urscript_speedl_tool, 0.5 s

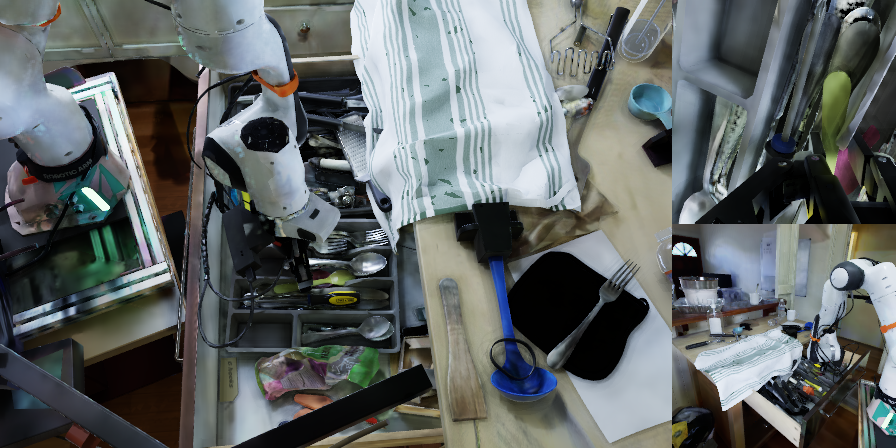R -62 965 379, 11 95 -28, -28 30 91, 25. Camera 808, 0 89 46, 100 0 0

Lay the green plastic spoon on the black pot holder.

speedl(in_tool([0.000, -0.001, -0.001, 0.13, 0.00, -0.01]), a=5)
rq_move(183)
